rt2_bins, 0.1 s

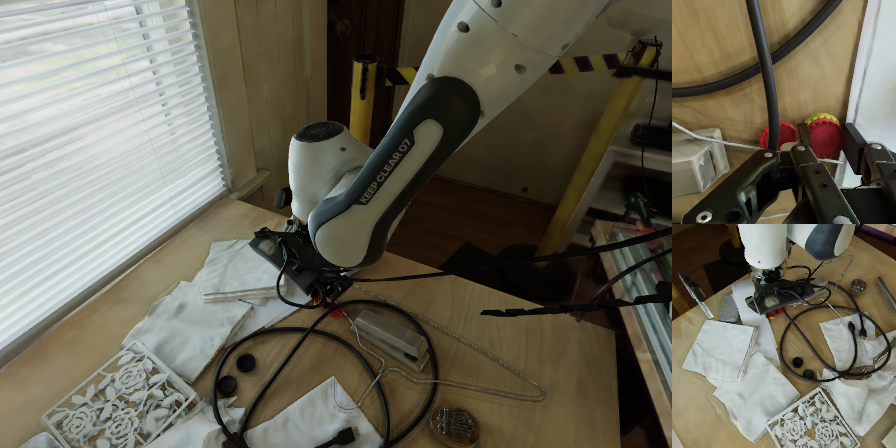R 616 21 19, 0 0 -100, 87 -50 0, 30. Camera 472 479 600, 19 -74 -64, -97 -26 1

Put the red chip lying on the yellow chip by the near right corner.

0 128 128 128 128 128 128 255
